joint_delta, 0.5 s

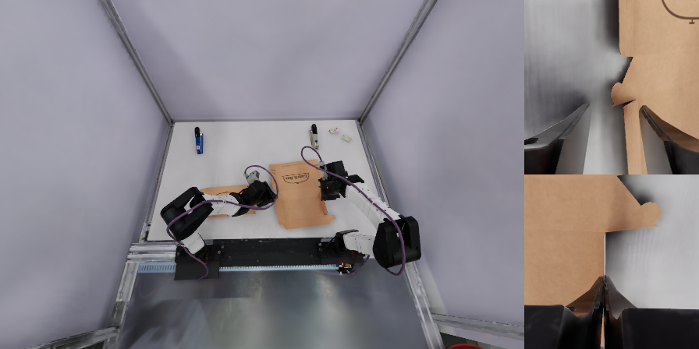R joints 10 70 41 -40 -1 7, 223 -255 60, 34 9 -94, 7 -99 -7, 2. L joints -52 96 38 18 -7 -64, 243 -18 30, 56 -51 -65, 5 -76 65, 44. Camera -140 39 951, 49 -1 -87, -3 -100 0

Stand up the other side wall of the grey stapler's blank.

R485516465602539503498 L494521488562508499501
